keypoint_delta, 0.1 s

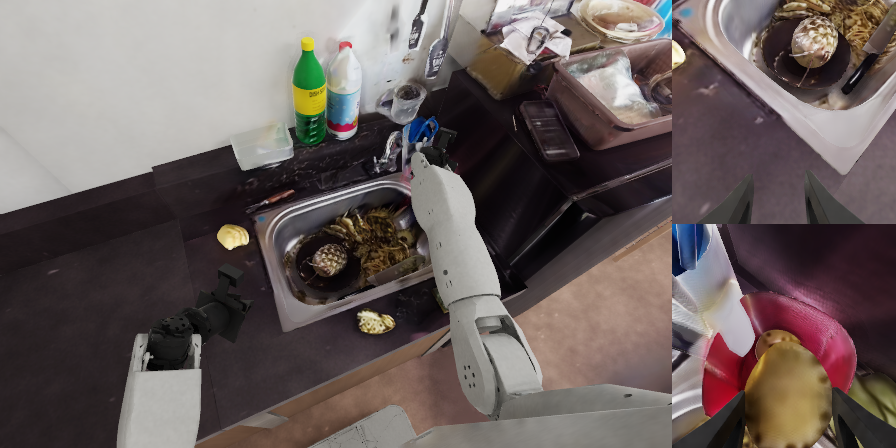R 283 712 632, 34 75 57, 88 -4 -47, 52. L -200 700 245, 30 75 59, 89 0 -46, 32. Base. Head -24 58. Camera 832, 0 84 54, 100 0 0

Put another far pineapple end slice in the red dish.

R502501504503500497495500501 B500500500
